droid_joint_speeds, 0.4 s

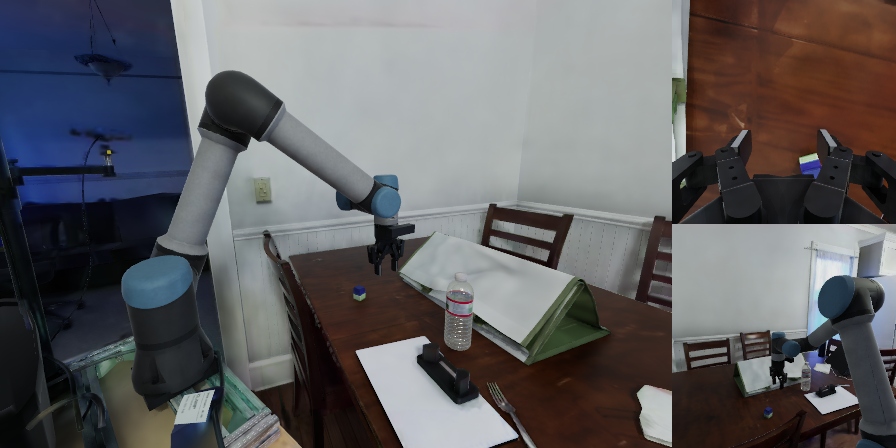R joints -205 -64 101 -127 -90 81, 600 -132 132, 0 0 -100, -96 27 0, 58. Camera -125 -614 485, 70 68 -22, 69 -73 -5

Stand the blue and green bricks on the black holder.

[0.19, 0.00, 0.15, -0.15, 0.00, -0.11, 0.32]
